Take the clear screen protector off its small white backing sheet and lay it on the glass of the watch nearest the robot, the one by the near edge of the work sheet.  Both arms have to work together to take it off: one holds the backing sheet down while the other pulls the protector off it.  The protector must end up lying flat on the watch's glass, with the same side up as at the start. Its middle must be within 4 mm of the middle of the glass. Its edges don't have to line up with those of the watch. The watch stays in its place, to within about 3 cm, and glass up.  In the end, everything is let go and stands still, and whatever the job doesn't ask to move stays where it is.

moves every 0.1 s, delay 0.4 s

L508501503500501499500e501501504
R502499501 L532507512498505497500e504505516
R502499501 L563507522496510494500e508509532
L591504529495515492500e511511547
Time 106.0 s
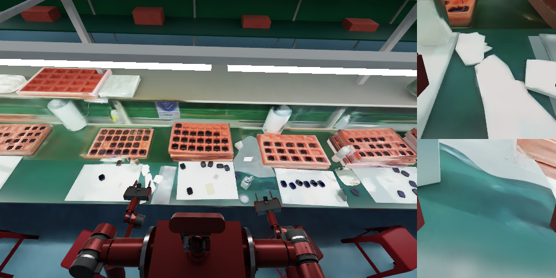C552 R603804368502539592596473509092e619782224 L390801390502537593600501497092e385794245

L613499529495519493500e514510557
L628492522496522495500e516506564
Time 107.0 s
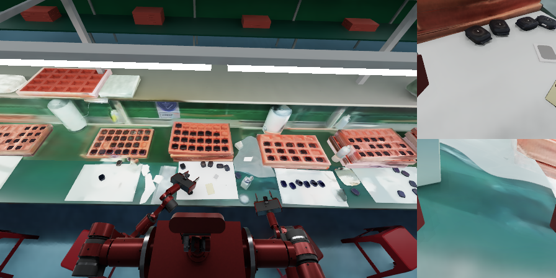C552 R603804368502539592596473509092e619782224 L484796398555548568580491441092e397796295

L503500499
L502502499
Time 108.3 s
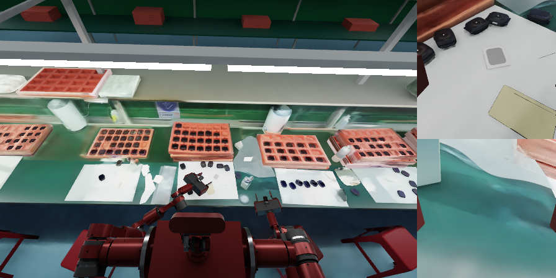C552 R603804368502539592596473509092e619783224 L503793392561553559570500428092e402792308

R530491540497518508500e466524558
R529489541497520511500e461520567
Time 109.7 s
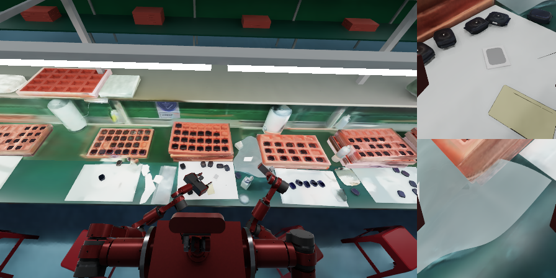C552 R613789407524577559569529434092e570785310 L503793392561553559570500428092e402792308

R493496500e496495504
hold
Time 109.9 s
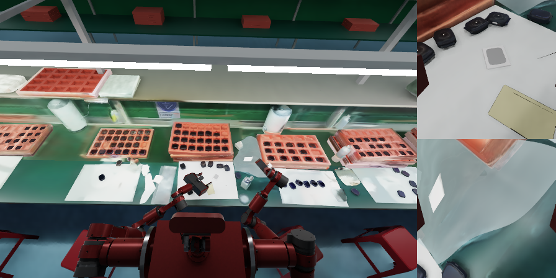C552 R605784409516582555562535430092e565778319 L503793392561553559570500428092e402792308

hold
hold
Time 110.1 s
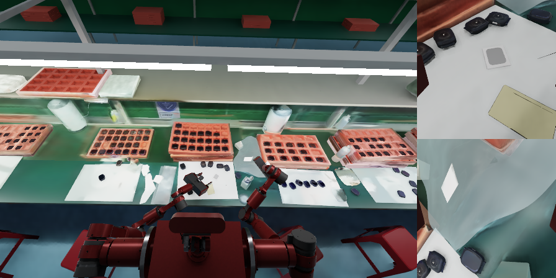C552 R599782409511584553558538428092e561774323 L503793392561553559570500428092e402792308

hold
R495500503500499501500e500499502
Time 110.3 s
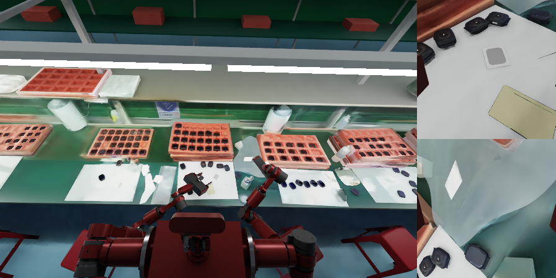C552 R598781409510584553558538428092e561773323 L503793392561553559570500428092e402792308

R480501510499496502500e499497504
R461503518497492503500e498495506
R443506523496489503500e497493509
R429509523494487503500e496491510
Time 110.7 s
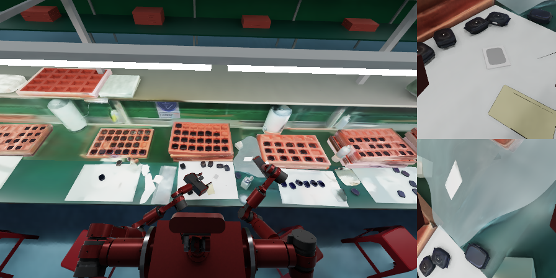C552 R598781409510584553558538428092e561773323 L503793392561553559570500428092e402792308

R420513518492486503500e496489512
R417517511490485502500e496488513
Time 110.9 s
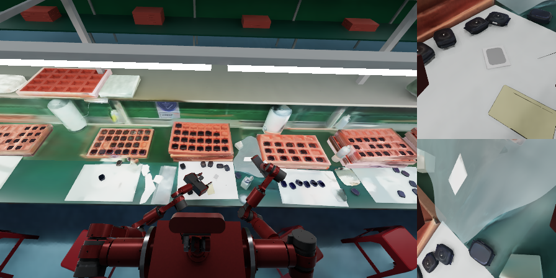C552 R593782412506585552559538429092e560773324 L503793392561553559570500428092e402792308

R419522501487486501500e496487514
R427527492486488499500e496486514
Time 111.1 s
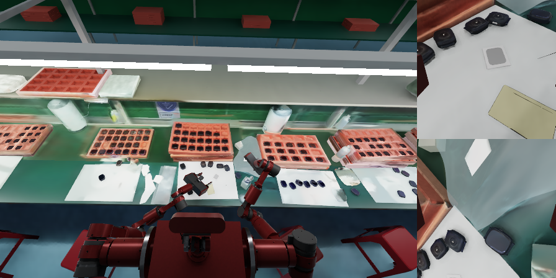C552 R580784417500587549564537433092e560771326 L503793392561553559570500428092e402792308

R438531485486490497500e497487513
R451533480485492495500e497487513
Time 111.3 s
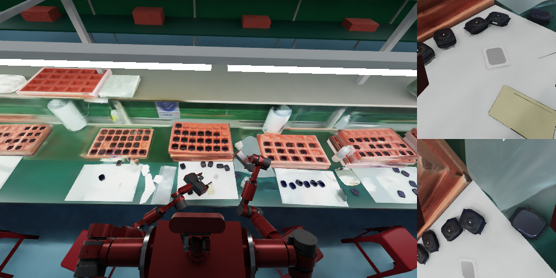C552 R562787421493590542570535438092e559769329 L503793392561553559570500428092e402792308

R465532478485494493500e498487512
R476528478487497493500e498489510
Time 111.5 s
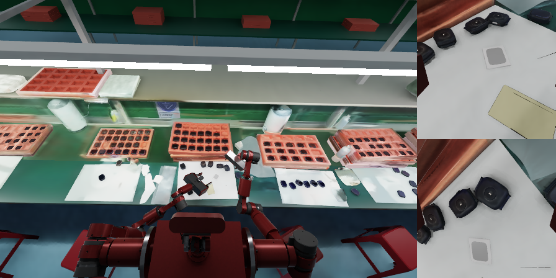C552 R545792421489594532576529441092e558766332 L503793392561553559570500428092e402792308

R486524480490499494500e499492507
R493518485493499495500e499494505
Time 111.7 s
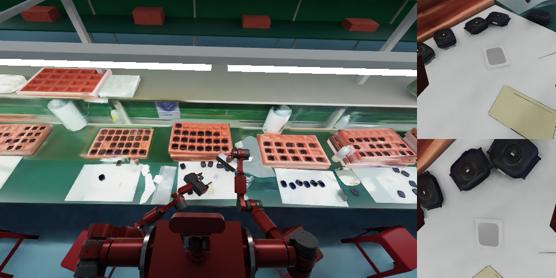C552 R533800417490597521580521444092e558763334 L503793392561553559570500428092e402792308

R497511491495499497500e499496503
R499503497e500498502
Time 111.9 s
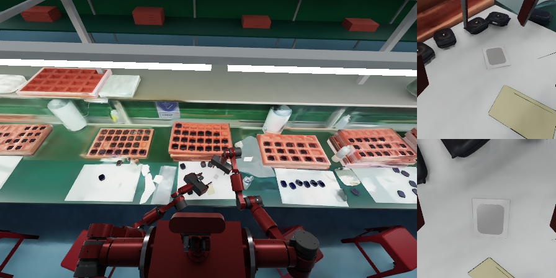C552 R526806412494599510583510445092e557761337 L503793392561553559570500428092e402792308

hold
hold
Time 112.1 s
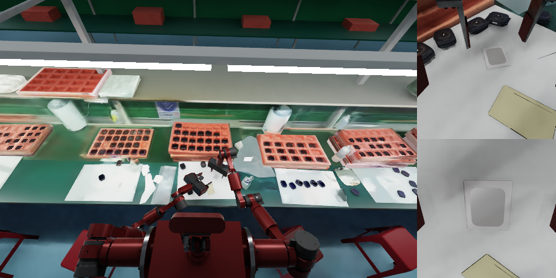C552 R524811408498600503583503445092e557759338 L503793392561553559570500428092e402792308

hold
hold
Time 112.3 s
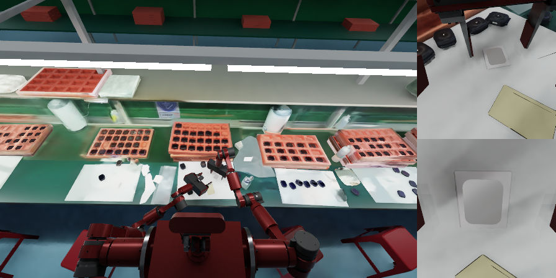C552 R523813407500600500584500445092e557758339 L503793392561553559570500428092e402792308

L502504504500498500500e504500499
L508515513500493499500e516501494
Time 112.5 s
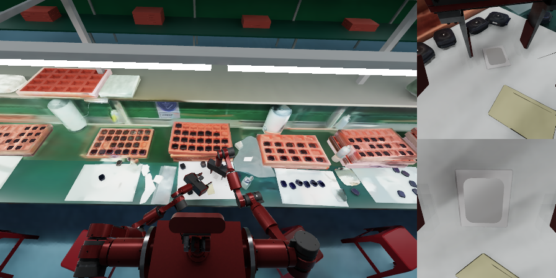C552 R523813407500600500584500445092e557758339 L503793392561553559570500428092e402792308

L517526521500488499500e531501488
L525532520501487499500e540500484
L530531513502489499500e541498483
L529527505502493500500e535497484
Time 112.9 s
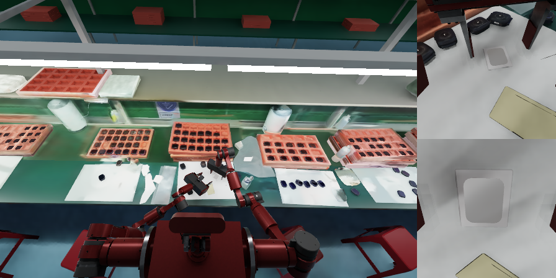C552 R523813407500600500584500445092e557758339 L504795394559552561572500430092e404792308

L521517500501497500500e523497490
L509506500e509499496
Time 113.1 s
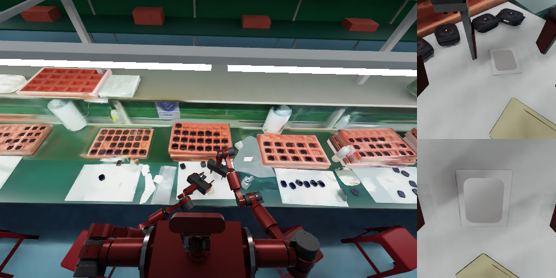C552 R523813407500600500584500445092e557758339 L508801399553552567578500438092e411792305

hold
hold
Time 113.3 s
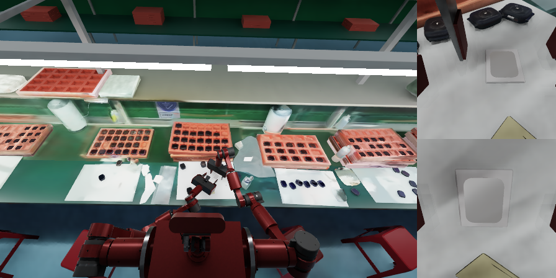C552 R523813407500600500584500445092e557758339 L514808401549551571583500444092e418792302

hold
hold
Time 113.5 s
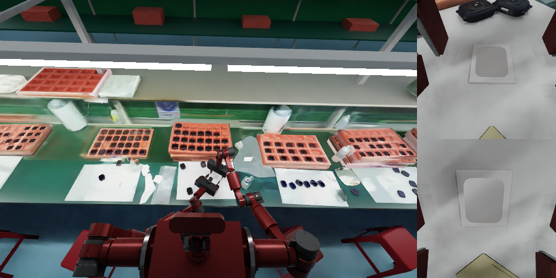C552 R523813407500600500584500445092e557758339 L518811401547550572583500445092e423791300

R500502500501500500460 L500501500500500500460
R499504500500500500460 L500502500500500500460
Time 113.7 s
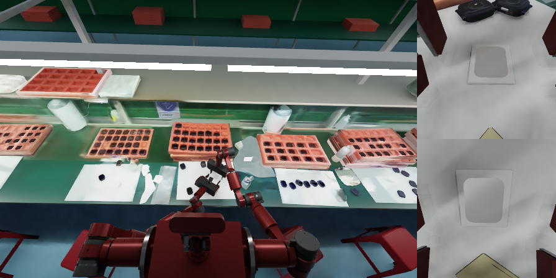C552 R523813407500600500584500445092e557758339 L518811401547550572584500445092e423791300

R499503500500500500470 L499502500500500500460e508501488
R500503500500500500483 L500502500500500500460e511501486
R500504500500500500494 L501503499500499499463
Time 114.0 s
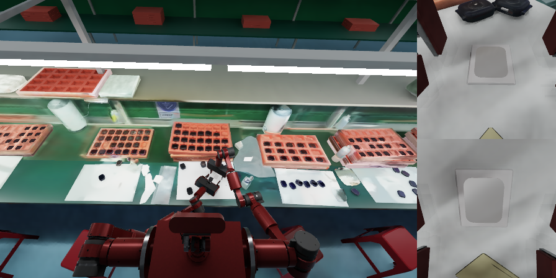C552 R523813407500600500584500445080e557758339 L518811401547550572584500445080e423791300

R499503500 L501502500500499500478
R499503500 L501503501
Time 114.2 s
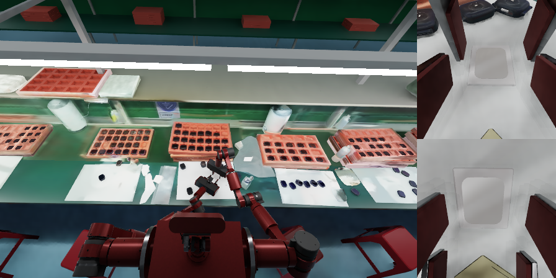C552 R523814407500600500584500445050e557759339 L518811401547550572584500445047e424791299

R499503500 L501502502
R500503500 L501502502e507499494
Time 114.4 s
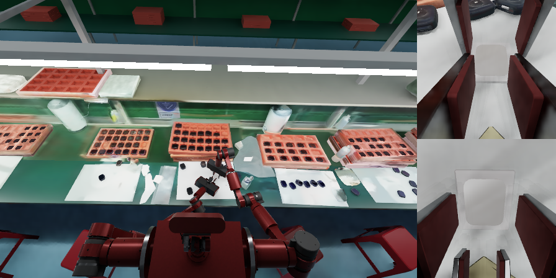C552 R523814407500600500584500445041e557759339 L518812401547550573584500445012e426792296

R500502500 L502502503e509499493
R499502500e494499497 L503502502
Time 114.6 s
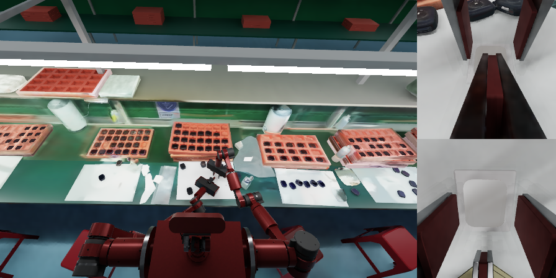C552 R523815407500600500584500445040e557759339 L518812401547550573584500446000e426791296

R499502500e494499497 L502501503
R499502499 L502501503
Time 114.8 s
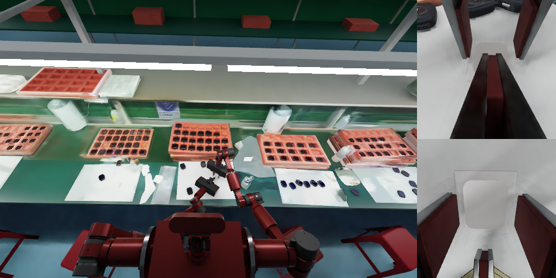C552 R523815407500600500584500445040e557759339 L518813401547550573584500446000e427791295

R500502500 L502501503
L502501502
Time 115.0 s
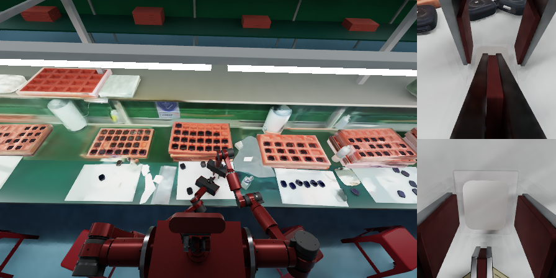C552 R523816407500600500584500445040e556759338 L519813402547550573584500446000e429791294

hold
Le503500496
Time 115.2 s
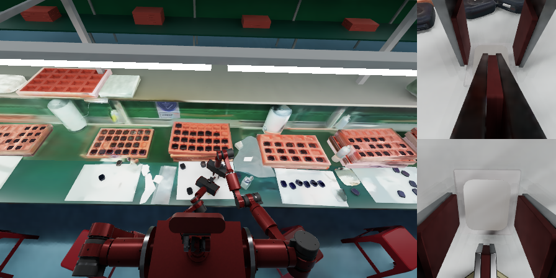C552 R522816407500600500584500445040e555759338 L519813402547550573584500446000e429791294

Le503500496
hold
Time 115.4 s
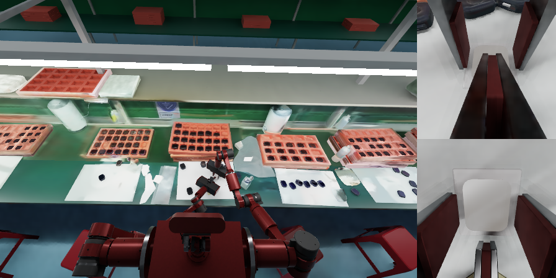C552 R522817407500600500584500445040e555759338 L520814403547550573584500446000e430790295

hold
hold
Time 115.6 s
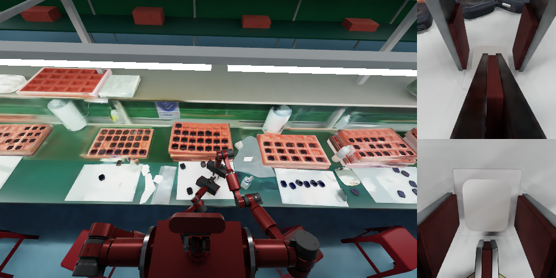C552 R522817407500600500584500445040e555759338 L520814403547550573584500446000e430790295

R500502500 L500501500
R500503500 L500502500
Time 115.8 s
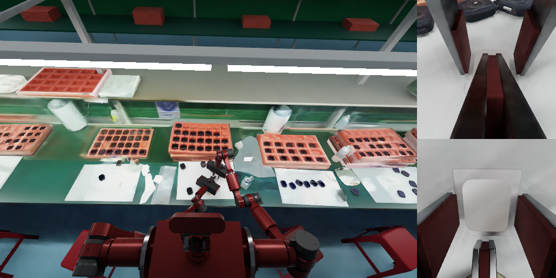C552 R522817407500600500584500445040e555759338 L520813403547550573584500446000e430790295

R500503500 L500502500
R500503500 L500503500
R500503500 L500504500
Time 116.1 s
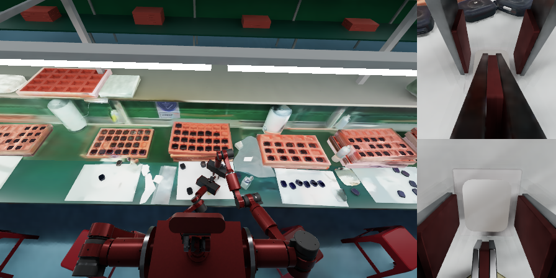C552 R522817407500600500584500445040e555759338 L520813403547550573584500446000e430790295

L500503500
R500502500
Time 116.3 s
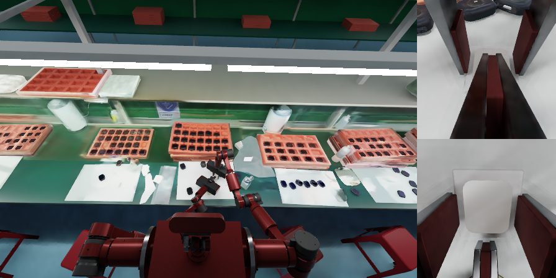C552 R522817407500600500584500445040e555759338 L520814403547550573584500446000e430790294

R500502500 L500502500
L500503500
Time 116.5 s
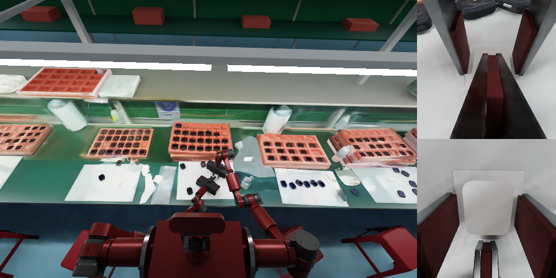C552 R522818407500600500584500445040e555759337 L520814403547550573584500446000e430790294

L499503499
hold
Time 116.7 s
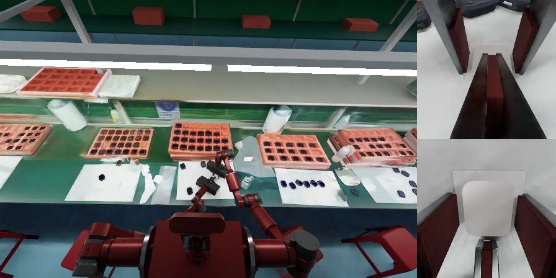C552 R522818407500600500584500446040e555759337 L520815403547550573584500446000e430790294

hold
hold
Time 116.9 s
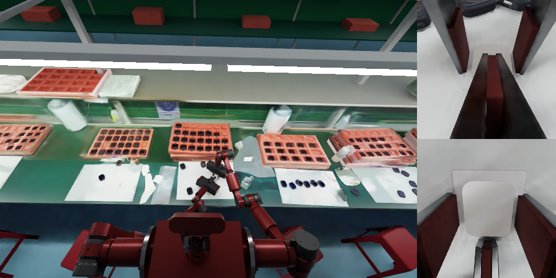C552 R522818407500600500584500446040e555759337 L520815403547550573584500446000e430790294

hold
R500501500500500500486
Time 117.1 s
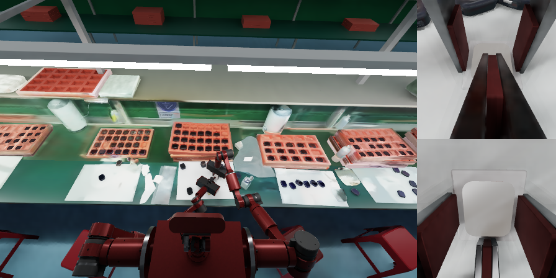C552 R522818407500600500584500446040e555759337 L520815403547550573584500446000e430790294

R500501499500500500486
R500501499500500500494
R500501499500500500495
R500501500500500500495
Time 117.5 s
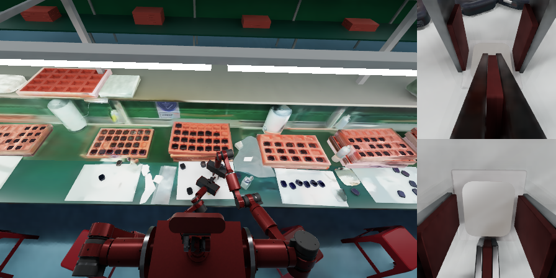C552 R522818407500600500584500446036e555759337 L520815403547550573584500446000e430790294

R500501500500500500495
R500499500500500500505
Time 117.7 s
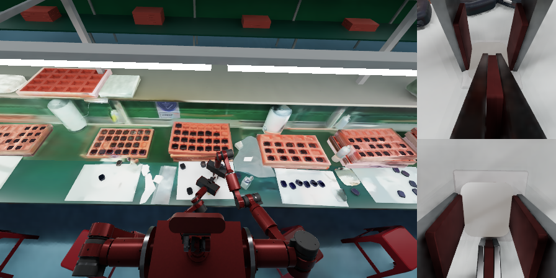C552 R522818407500600501584501446032e555759337 L520815403547550573584500446000e430790294

R500497500
R501496501
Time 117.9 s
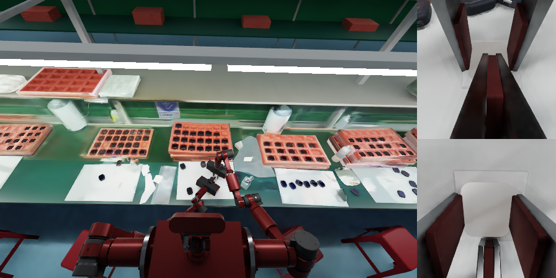C552 R522818407500600501584501446032e555759337 L520815403547550573584500446000e430790294

R502496502
R502496503
R502495503
R502495503
R501497502
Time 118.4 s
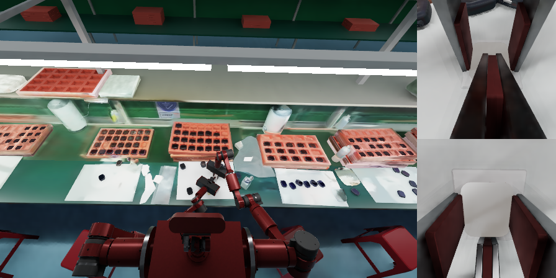C552 R522818407500600500584500446032e555759337 L520815403547550573584500446000e430790294

R500497501 L500499500
R501497501 L500499500
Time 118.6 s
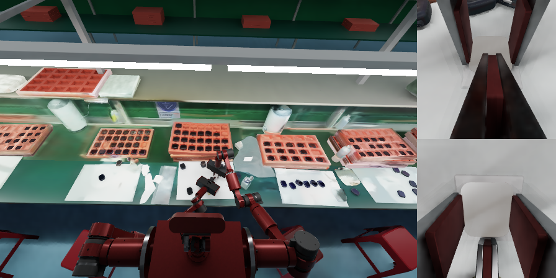C552 R523817408500600501584500446032e555758338 L520815403547550573584500446000e430790294

R501497502 L499498500
R501497502e495496500 L500498499
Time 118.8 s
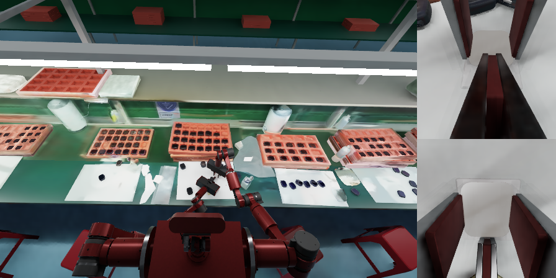C552 R523816408500600501584500446032e556758339 L520815403547550573584500446000e430790294

R501497501e495496500
R500497500 L500498500
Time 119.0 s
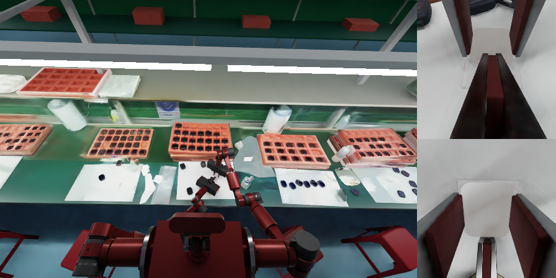C552 R523815409500600501584500446032e556757339 L520815403547550573584500446000e430790294

R500498500
R500494501 L500494500
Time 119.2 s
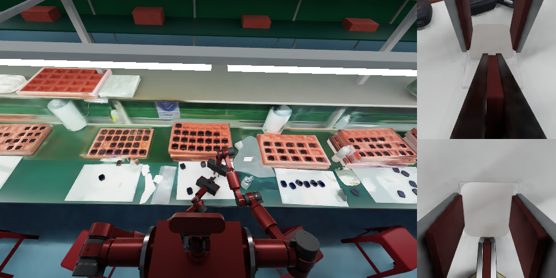C552 R524814409500600501584500446032e556757339 L520815403547550573584500446000e430790294

R500490500 L500490499
R500493500 L500493500
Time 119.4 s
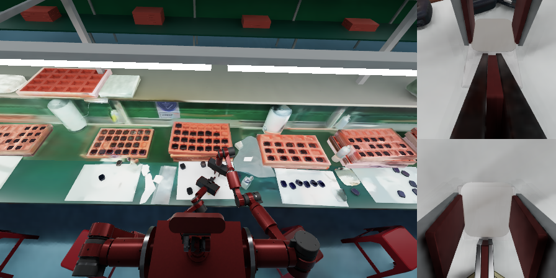C552 R524814409500600500584500445032e555756339 L520815403547550573584500446000e430790294

R499498500 L501498500
hold
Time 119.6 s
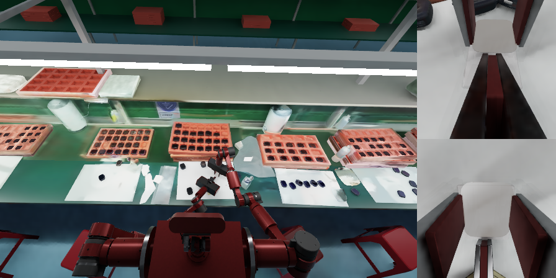C552 R524813409500600500584500445032e555756339 L520815403547550573584500446000e430790294

hold
hold
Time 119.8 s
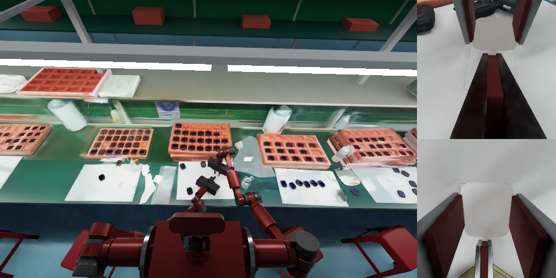C552 R524812409500600500584500445032e555756340 L519813403547550573584500446000e430790294

hold
L497500501e496501501
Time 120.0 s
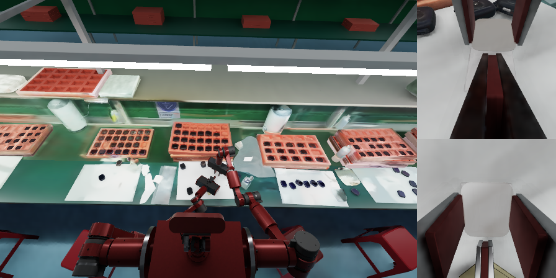C552 R524811409500600500584500446032e555756340 L520812403547550573584500446000e430790294

L488500504501500500500e486504504
L476500507502500500500e472507508
L464498509503501499500e458509512
L455496511503501499500e446508516
